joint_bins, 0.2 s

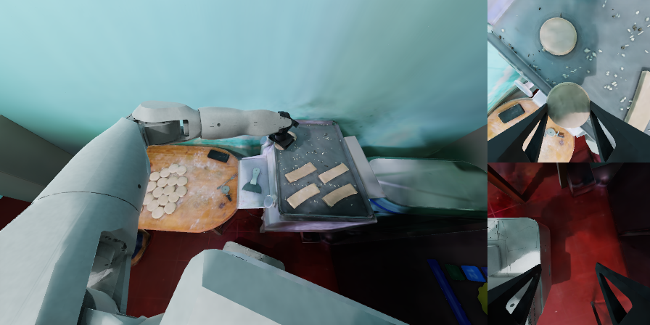R joints 29 -9 -8 47 -2 1 12, 43 -382 -237, 35 0 -94, 0 -100 0, 89. L joints 72 34 -94 -84 112 49 -38, 672 53 314, 29 -15 -94, -47 -88 -1, 63. Torso joints -149. Base. Head 18 58. Camera 141 73 925, 50 18 -85, 33 -94 -1

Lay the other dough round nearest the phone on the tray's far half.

128 128 128 128 128 128 128 252 129 114 129 140 133 127 123 176 128 128 128 128 128 128
